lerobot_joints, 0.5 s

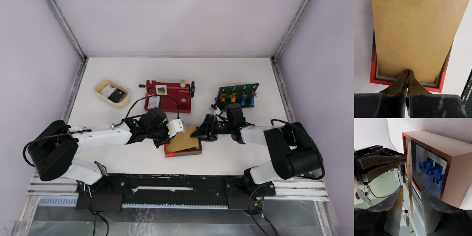R joints 17 85 23 19 -56 48, 199 -86 87, 15 91 -39, 3 -40 -92, 25. L joints -50 84 40 -10 15 20, 184 33 60, 17 -61 -77, -96 -26 0, 0. Camera -147 -22 874, 48 2 -88, 2 -100 -1
{"right_j1.pos": 17.2, "right_j2.pos": 84.9, "right_j3.pos": 22.7, "right_j4.pos": 18.7, "right_j5.pos": -55.9, "right_j6.pos": 47.6, "right_grip.pos": 31, "left_j1.pos": -50.3, "left_j2.pos": 83.6, "left_j3.pos": 40.4, "left_j4.pos": -10.0, "left_j5.pos": 15.5, "left_j6.pos": 19.8, "left_grip.pos": 0}

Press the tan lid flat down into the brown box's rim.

{"right_j1.pos": 6.5, "right_j2.pos": 76.8, "right_j3.pos": 27.0, "right_j4.pos": -6.9, "right_j5.pos": -63.5, "right_j6.pos": 31.2, "right_grip.pos": 31, "left_j1.pos": -50.3, "left_j2.pos": 83.6, "left_j3.pos": 40.4, "left_j4.pos": -10.0, "left_j5.pos": 15.5, "left_j6.pos": 19.8, "left_grip.pos": 0}
